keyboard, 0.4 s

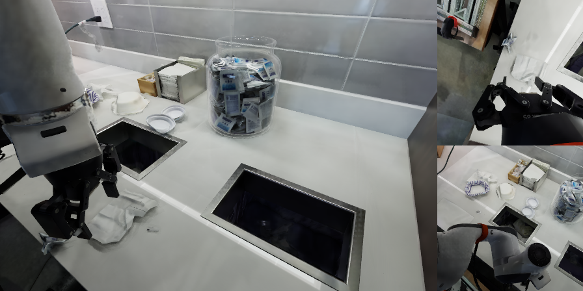R -205 314 219, -4 100 -1, 14 2 99, 78. Camera 381, -1 61 79, 100 1 0

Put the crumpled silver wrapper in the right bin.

> a47 f2 s9 e10
